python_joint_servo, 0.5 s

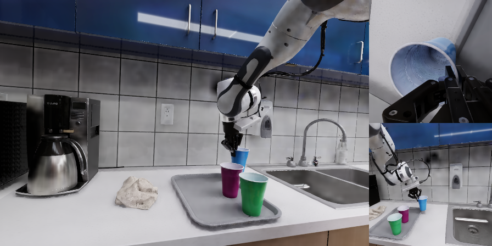R joints 7 25 -5 -107 -22 140 -5, 678 -23 144, 17 -28 -95, -34 89 -32, 9. Camera -61 439 311, 96 -28 -4, -27 -96 5
arm.servo_j([0.116, 0.443, -0.086, -1.865, -0.390, 2.435, -0.085])
arm.gripper.move(0.009)

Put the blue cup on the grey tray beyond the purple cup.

arm.servo_j([0.181, 0.505, -0.038, -1.740, -0.338, 2.303, -0.005])
